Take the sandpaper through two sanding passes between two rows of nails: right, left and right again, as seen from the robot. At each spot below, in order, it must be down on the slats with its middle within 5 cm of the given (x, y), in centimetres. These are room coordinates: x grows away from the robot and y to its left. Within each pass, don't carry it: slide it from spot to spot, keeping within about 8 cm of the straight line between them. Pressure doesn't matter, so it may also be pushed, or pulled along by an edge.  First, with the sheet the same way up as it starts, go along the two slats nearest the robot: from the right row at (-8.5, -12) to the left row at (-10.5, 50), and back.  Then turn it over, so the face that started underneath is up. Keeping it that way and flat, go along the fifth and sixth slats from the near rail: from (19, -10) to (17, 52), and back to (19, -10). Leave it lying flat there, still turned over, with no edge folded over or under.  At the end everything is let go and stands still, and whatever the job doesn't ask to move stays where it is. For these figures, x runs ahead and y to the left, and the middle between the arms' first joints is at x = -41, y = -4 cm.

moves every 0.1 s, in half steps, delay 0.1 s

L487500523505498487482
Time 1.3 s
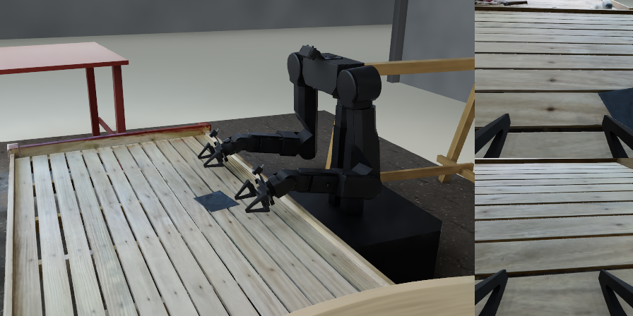C520 R460683751412540473470499595100e571677799 L500681642413537469466498594099e615678674

R499498504 L475496544510496474482
R499498504 L454482566513498477473
L449476569511498481484
L458490557509498480474
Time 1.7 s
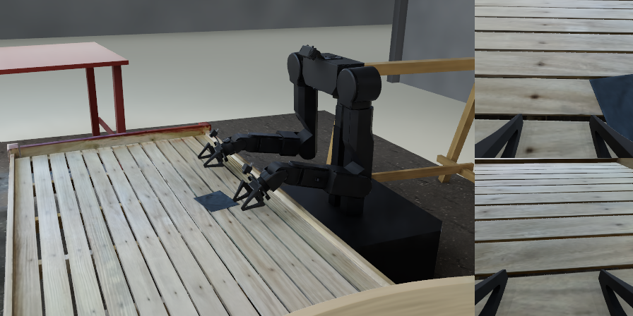C520 R460683751412540473470499595100e571677799 L496684651426560469461500592062e606679678

R499500504 L464500551509498482483e443500498
L470508540507498486491e454496485
L474510531502502488500
L483512517502500488500
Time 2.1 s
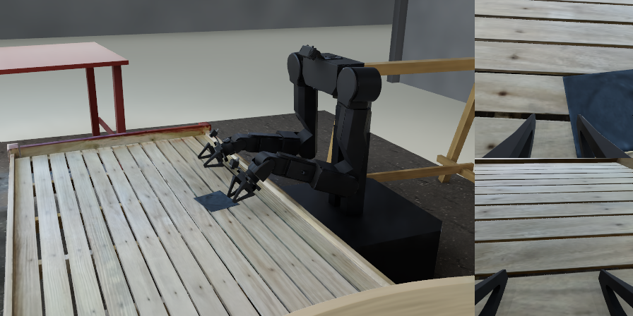C520 R460683751412540473470499595100e571677799 L492685660434570472460499592044e596679680

L484508515503500491500
L482504521504500495500e476496478
L483502517501500496500e479496471
L487502512498504495500
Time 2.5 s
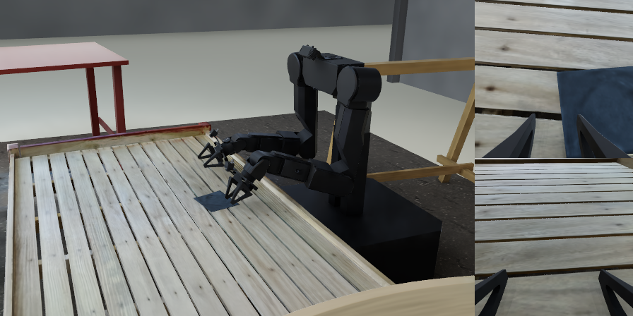C520 R460683751412540473470499595100e571677799 L489687665438574475459498591044e592678679

L492506497498498493500
L492504499500498494500
L489500502e485494471
L491496501e489496471
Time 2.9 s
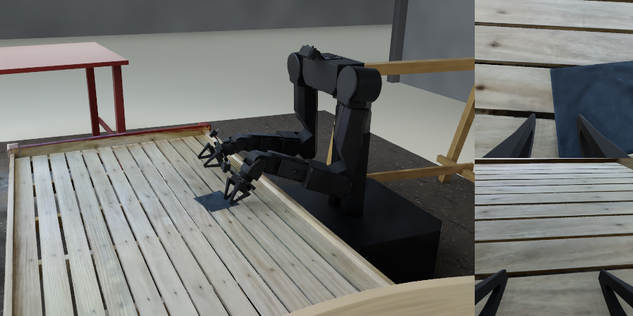C520 R460683751412540473470499595100e571677799 L489689665442577474456497590044e590678677

L495496496494506500500
L500498487
L498498487
L499498491
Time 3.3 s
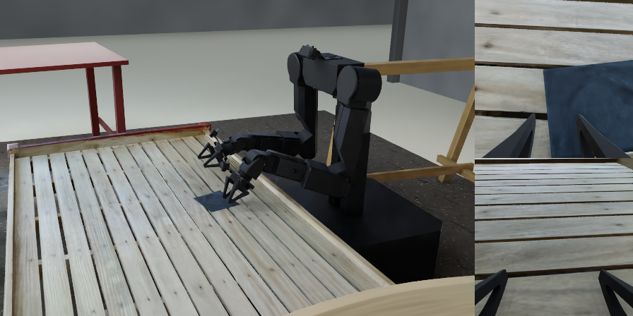C520 R460683751412540473470499595100e571677799 L488688666442577475459499591044e589678675

L498498493
hold
hold
hold
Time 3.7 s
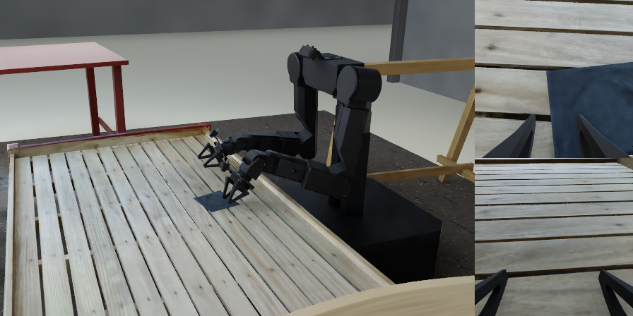C520 R460683751412540473470499595100e571677799 L488688665442577474459500591044e589677674

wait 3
L500506500
L501510498
L503516497
L505520498503502499500e509498480
L506520500e509498476
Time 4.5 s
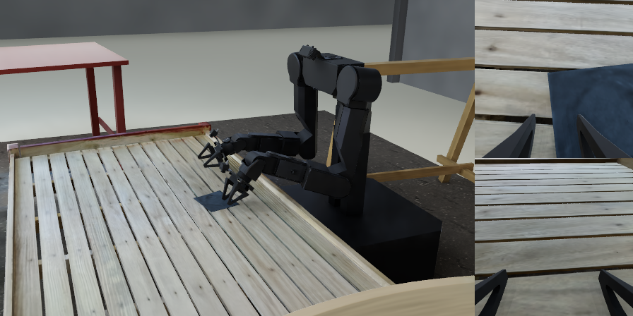C520 R460683751412540473470499595100e571677799 L488690665441577475459498591044e590677673

L508518496
L502514505
L502518507
L504522508
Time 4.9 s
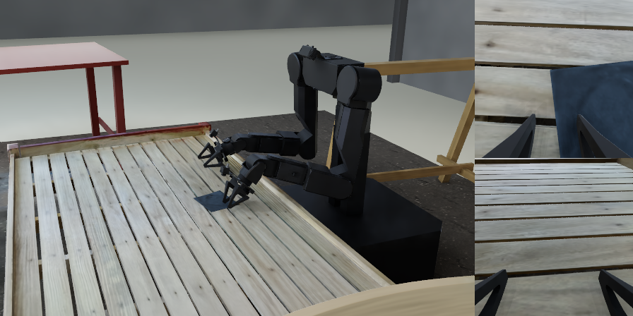C520 R460683751412540473470499595100e571677799 L488692664441576474459500591044e590677670

L506524507
L506518507e505500491
L506520507e506498489
L506524507
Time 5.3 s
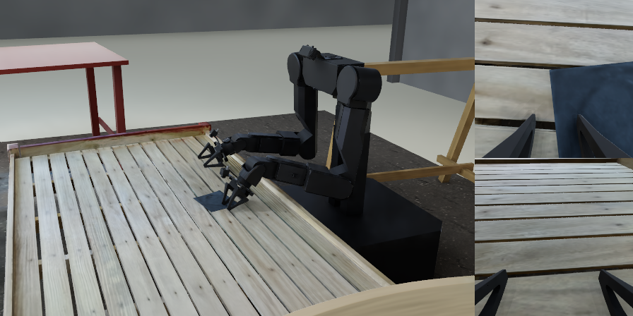C520 R460683751412540473470499595100e571677799 L487693664440575474459499591044e590677670

L500500500500500500500
hold
hold
hold
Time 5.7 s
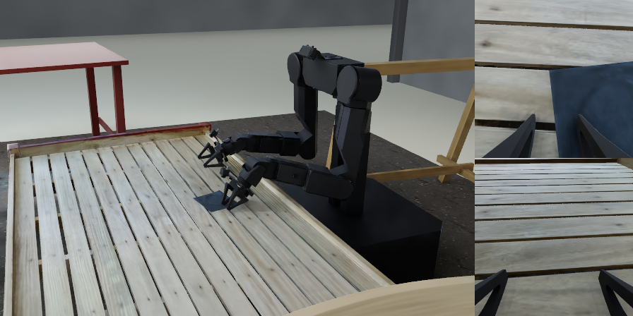C520 R460683751412540473470499595100e571677799 L487693664440575474459499591044e590677669

L502502501500500500460
L502502501500500500460
L503504499500500500470
L502504501500500500491
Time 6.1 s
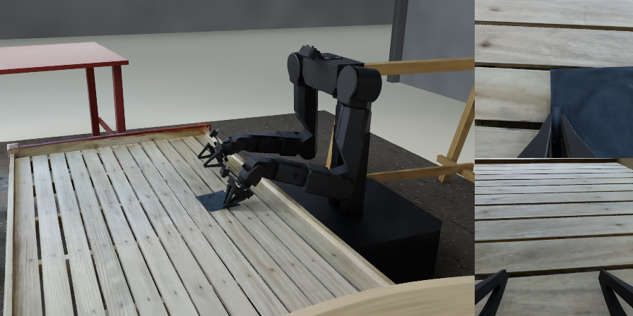C520 R460683751412540473470499595100e571677799 L487693664439575474459499591009e590677669

L503504499500500500492
L502502501500500500492
L500500500500500500492
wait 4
L506496530501512496492
L514492561503522491492
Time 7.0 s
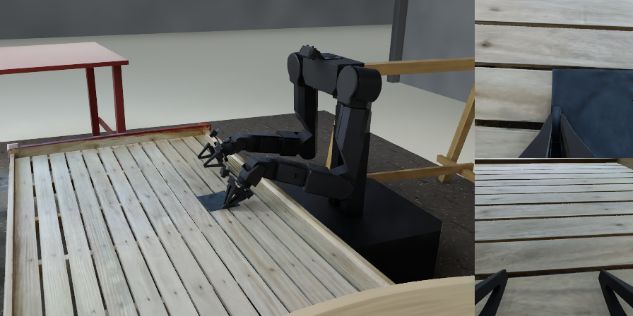C520 R460683751412540473470499595100e571677799 L487693664440576475461500592009e591677669

L515490565503522492492
L514494571503524499492
L519496575502526501492
L520498569502522501492
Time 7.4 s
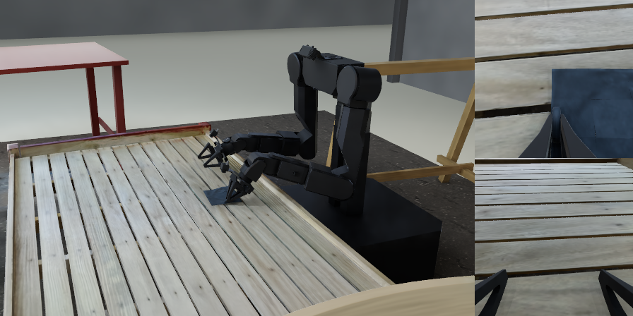C520 R460683751412540473470499595100e571677799 L490693678440578485478501597009e591677669

L518498566502522501492
L518494573502524501492
L518494568502522501492
L518496568502522501492
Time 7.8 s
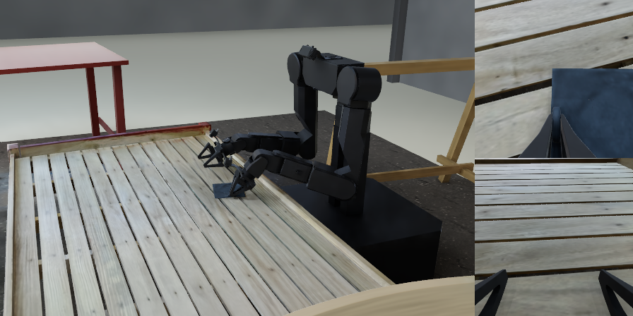C520 R460683751412540473470499595100e571677799 L492693690438579495493501600009e593677670

L517494575503524503492
L517496570503522503492
L517496559503518503492
L512494555502516505492
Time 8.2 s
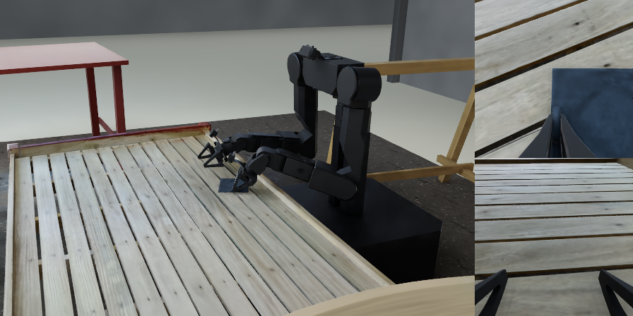C520 R460683751412540473470499595100e571677799 L495693701437578503507501600009e595677669

L521494512503510503492e517498476
L529494466e532492454
L530494430
L531494428
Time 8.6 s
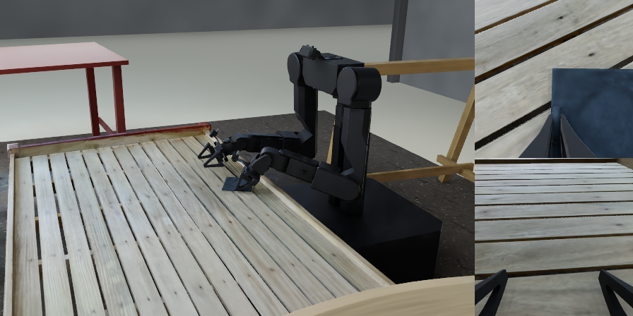C520 R460683751412540473470499595100e571677799 L498693700437577508512500599009e597677665

L530494434
L530494434
L530494434
L530496434
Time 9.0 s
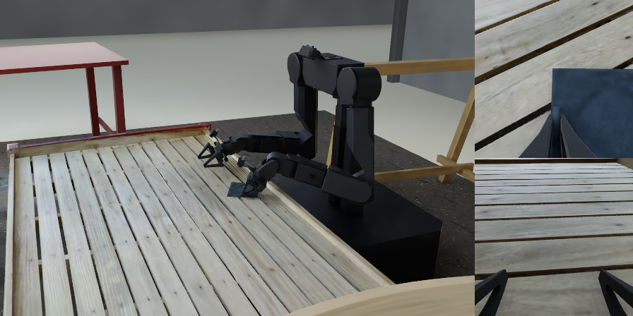C520 R460683751412540473470499595100e571677799 L503693686437577508512500599009e605674655

L530496434
L531496433
L533496433
L530496434
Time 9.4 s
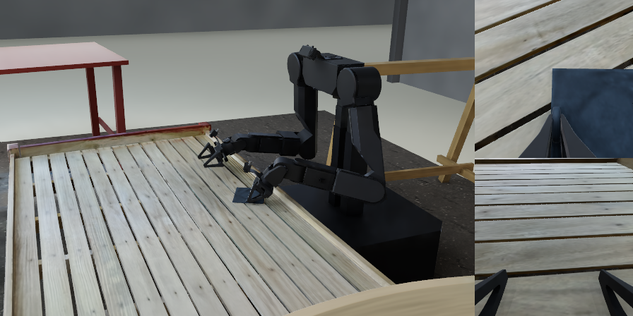C520 R460683751412540473470499595100e571677799 L510693672437577508512499599009e614668644

L531496433
L530496434
L530498436
L530498436
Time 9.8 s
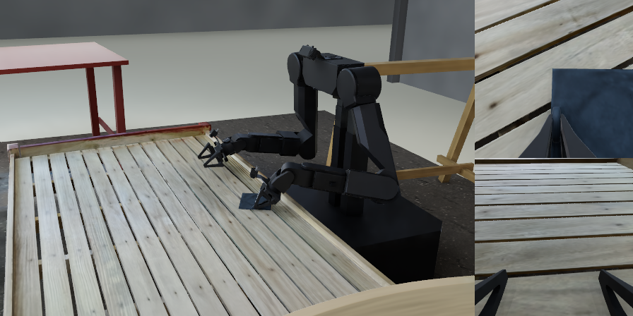C520 R460683751412540473470499595100e571677799 L515693658436577508512500599009e621662635

L531500433
L531502433
L532506429e536468477
L534506431e536466477
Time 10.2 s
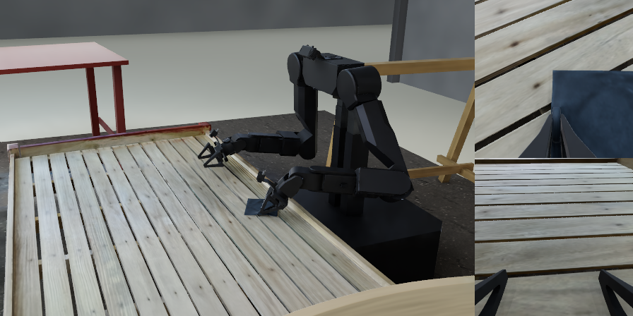C520 R460683751412540473470499595100e571677799 L520692646436576509513500599009e628655628

L532508431
L533506427
L532504429
L534506431
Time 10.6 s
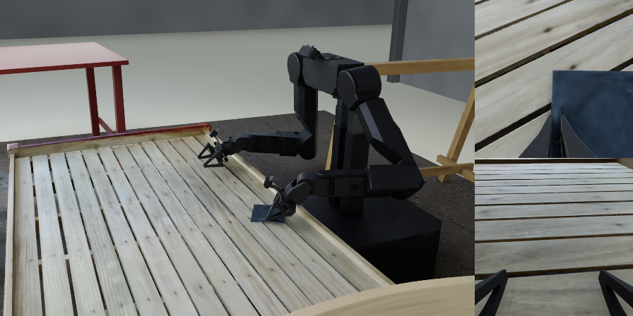C520 R460683751412540473470499595100e571677799 L525692633435576509513500599009e633647623

L532506431
L532506429
L532508429
L533508427
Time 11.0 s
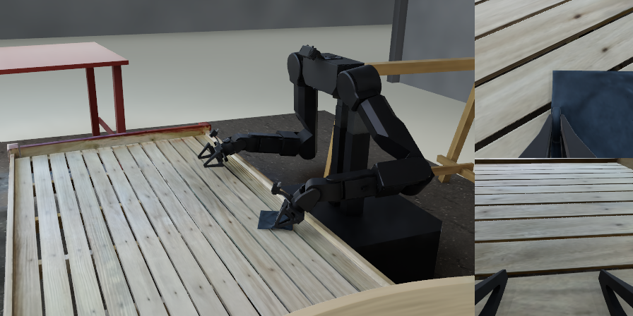C520 R460683751412540473470499595100e571677799 L530692620436576508513500599009e637639618

L534508429
L534508429
L533506427
L533506427
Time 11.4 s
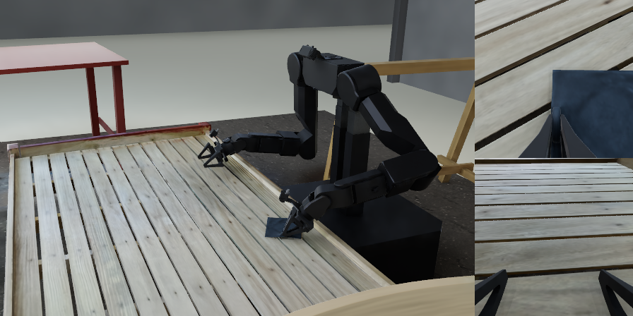C520 R460683751412540473470499595100e571677799 L535692607435576509513500599009e639632614

L534508429
L535508428
L535506428
L533506427
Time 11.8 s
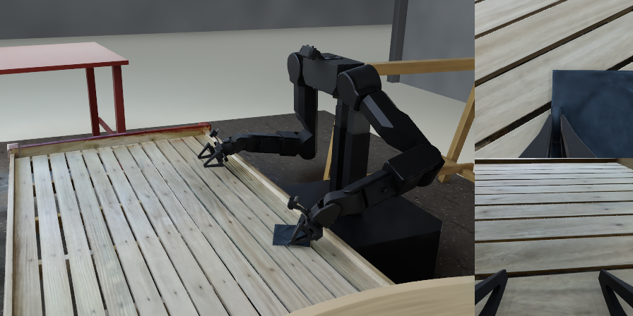C520 R460683751412540473470499595100e571677799 L541693595436576509514500599009e639626611

L530502424
L528500423
L527502420
L526502422
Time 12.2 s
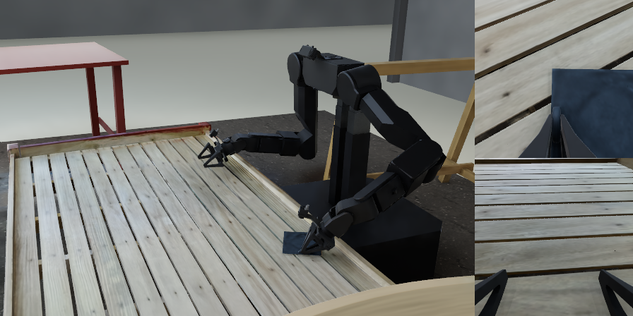C520 R460683751412540473470499595100e571677799 L547693583436576509513499599009e638622608

L527502427
L527502427
L525500432
L521500442
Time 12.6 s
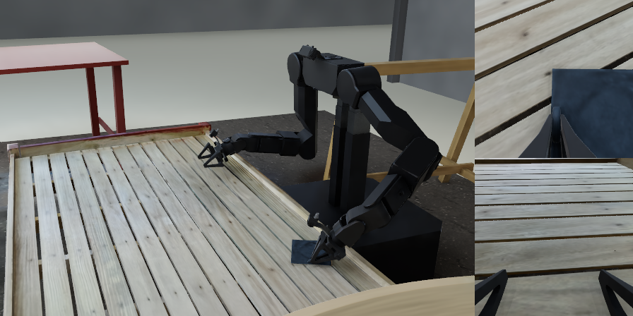C520 R460683751412540473470499595100e571677799 L552693570436576509513499599009e634620606

L500502494
L480500537
L470502583502508501492
L464502593503508503492e528528523
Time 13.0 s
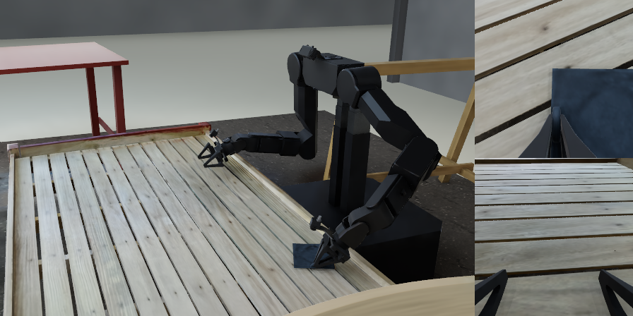C520 R460683751412540473470499595100e571677799 L552693568437578505508501600009e634619606

L460498592503506503492e525532524
L460504598506506507492
L464504600504508506492
L466502594503504503492
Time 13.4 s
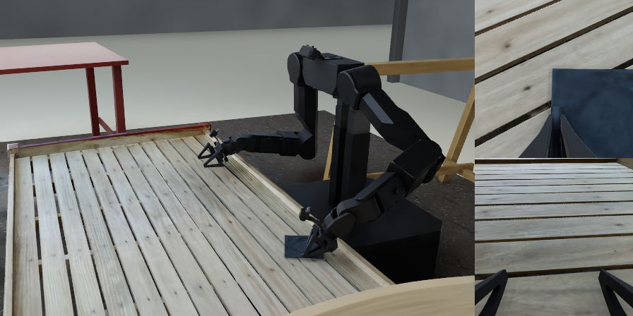C520 R460683751412540473470499595100e571677799 L546693582438578505510502599009e638624609

L464500593505504504492
L462500597506506507492
L466502594505504504492
L469502595504504501492
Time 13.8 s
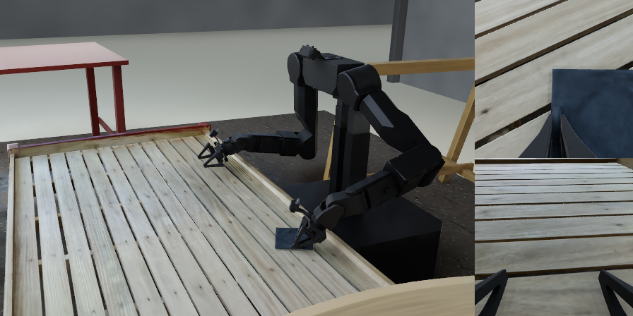C520 R460683751412540473470499595100e571677799 L540692595437578504509502600009e640629613

L469504597503506503492
L468504599505506504492
L469504595506504502492
L466498594505504504492
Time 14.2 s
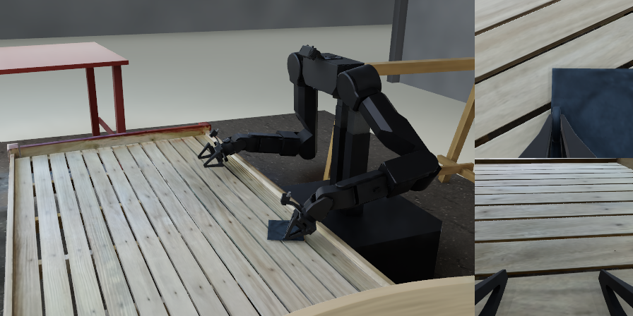C520 R460683751412540473470499595100e571677799 L536693607438578504509502600009e639635616

L464498598505506504492
L462498599505506504492
L462498599505506504492
L464498600505506504492
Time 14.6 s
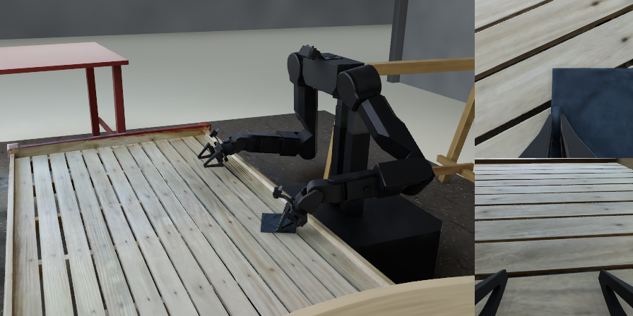C520 R460683751412540473470499595100e571677799 L530693622438579504509502600009e637643621

L464498600507506505492
L462498605509506505492
L463498601507504505492
L463498601505506504492
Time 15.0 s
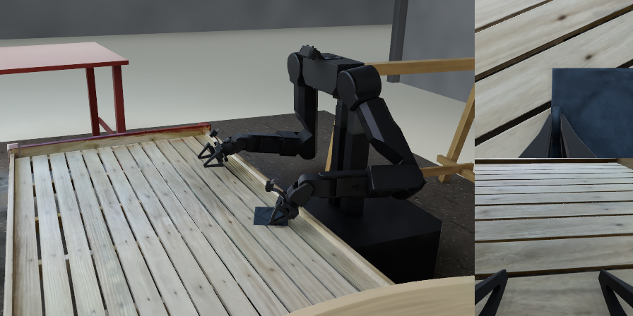C520 R460683751412540473470499595100e571677799 L525693634438579502508503600009e632652627

L461500613509508505492
L467498603508504503492e465556555
L467496590506502502492
L462496597507504505492
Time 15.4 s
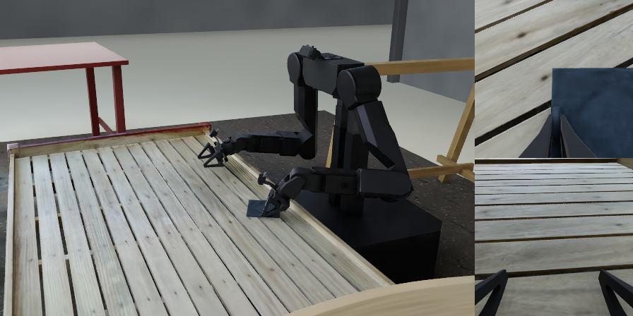C520 R460683751412540473470499595100e571677799 L519693650437578505510502600009e626660635

L465496596505506504492
L466496594506504502492
L468496593506504502492
L467496596508504503492
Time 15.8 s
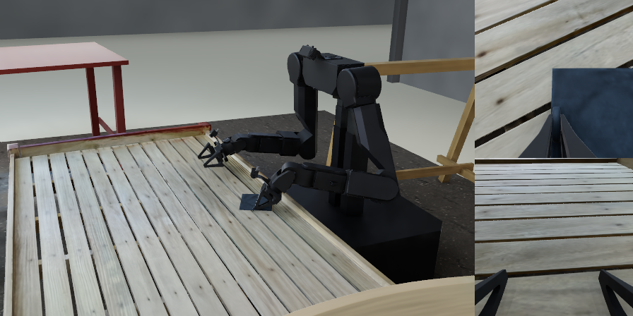C520 R460683751412540473470499595100e571677799 L513693664437577505510502599009e619667644

L469496591506504502492
L466494592506504502492
L465496585
L463496584
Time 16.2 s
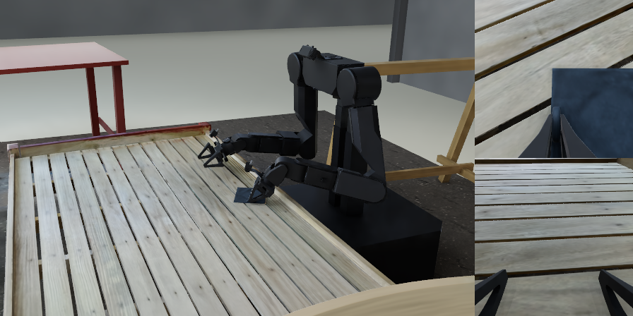C520 R460683751412540473470499595100e571677799 L508693679437577506511502599009e612673653

L465496583
L465496583
L469496578
L477496558
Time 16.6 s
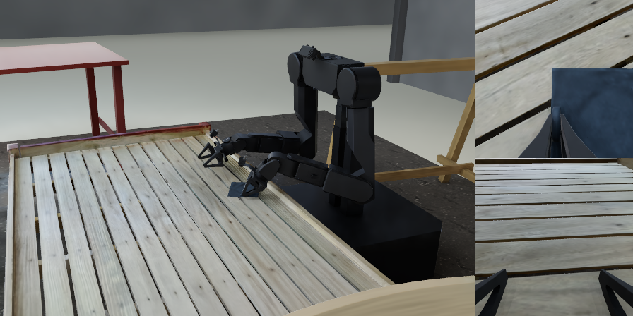C520 R460683751412540473470499595100e571677799 L502693692436577506511501599009e605676662

L481496546
L479494539
L480494548
L482496543
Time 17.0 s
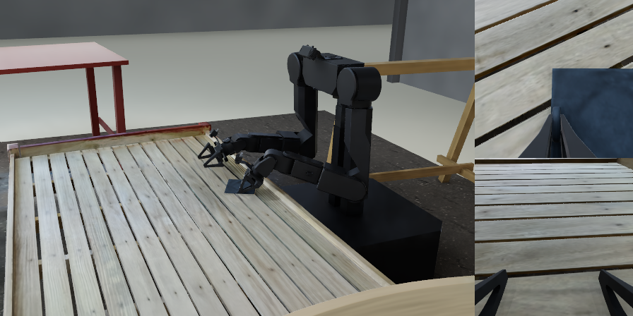C520 R460683751412540473470499595100e571677799 L500693697436577506511501599009e602677667

L485496535
L485494529
L487494529
L487494529
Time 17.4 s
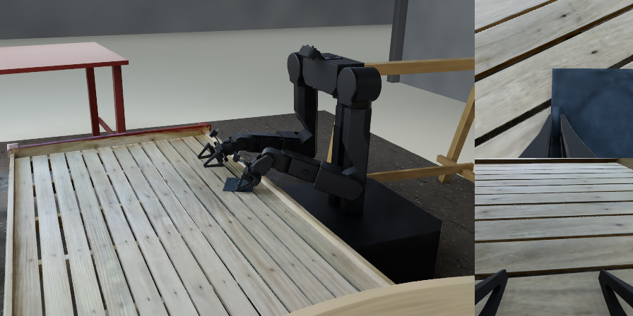C520 R460683751412540473470499595100e571677799 L498693702436577507512501599009e599678670

L487494529
L489494530
L492494523
L492494516
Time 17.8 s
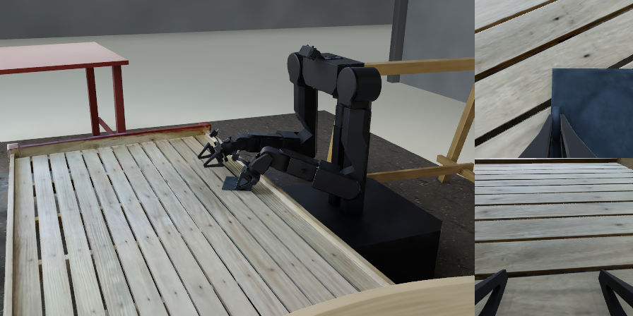C520 R460683751412540473470499595100e571677799 L497693704436577507512501599009e598678672

L493494514
L493494512
L493494514
L493494512
L494494511
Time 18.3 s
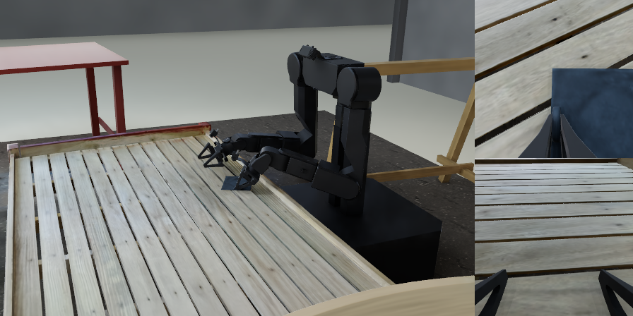C520 R460683751412540473470499595100e571677799 L497693705437577507512500599009e597678673

L496496505
L497496501
L497496501
L497496501
L497496501
hold
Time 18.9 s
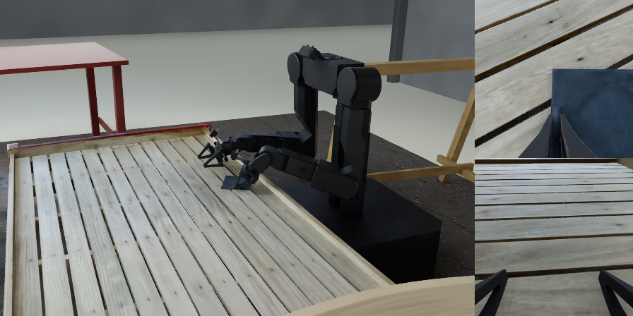C520 R460683751412540473470499595100e571677799 L496693706436577508512500599009e596678673

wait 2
L486472469
L471448438500498500492
L456426410499494504492
L460426400496494505492
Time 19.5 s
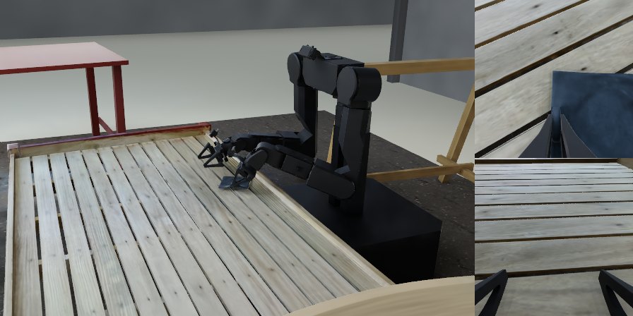C520 R460683751412540473470499595100e571677799 L492685700438578509512498599009e590677669

L464434402497494503492
L464436406497494503492
L461434403497494503492
L463438403
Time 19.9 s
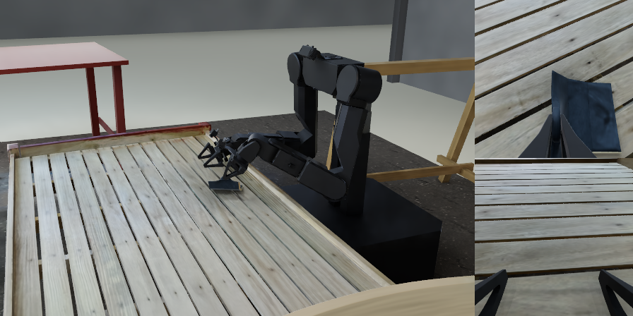C520 R460683751412540473470499595100e571677799 L484672684437577509511498599009e581672659

L466450407497494503492e465462426
L471464415496494501492e475462429
L479478424495496496492
L477476430
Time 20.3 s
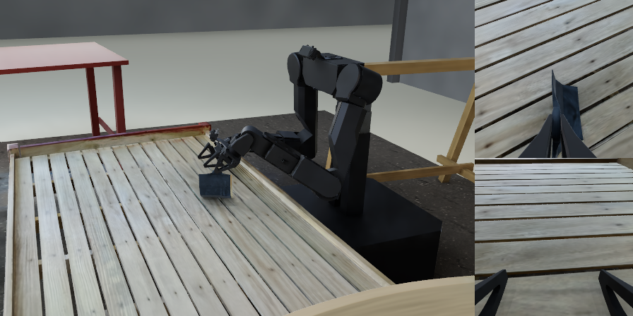C520 R460683751412540473470499595100e571677799 L477662671436576507510499599009e574665647

L475476423
L475478416496492499492e485456435
L475482416497492497492e489452432
L475486416495496496492
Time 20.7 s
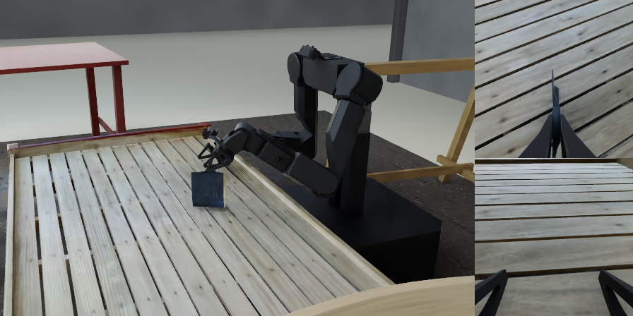C520 R460683751412540473470499595100e571677799 L472656659436576506508499600009e570659639

L473490422
L474496420
L473496411499494497492e496452447
L475498410499492497492e496450445
